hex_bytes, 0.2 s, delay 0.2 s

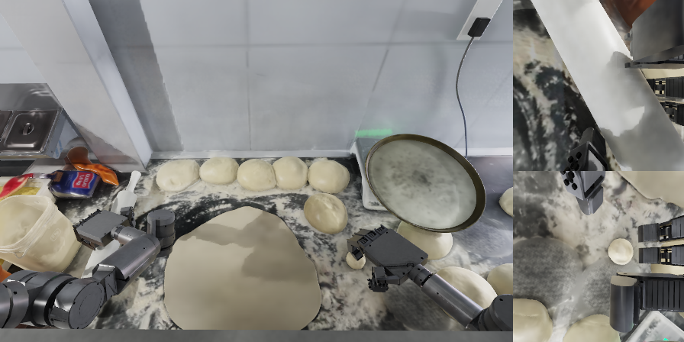R 314 696 279, 1 100 -7, -3 -7 -100, 62, tips -59 -57 143, -75 -127 142, -53 -148 141, -6 -90 63. L -500 751 402, -1 100 0, -100 -1 -5, 60, tips -57 73 136, -71 149 128, -38 150 126, -11 105 33. Base. Camera 806, -1 73 69, 100 1 0

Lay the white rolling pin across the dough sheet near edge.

8008008008008008007D280080080080080080080080080080080080084C82E7507CB7E67DACA5800800800800800800800800800800800800800800800
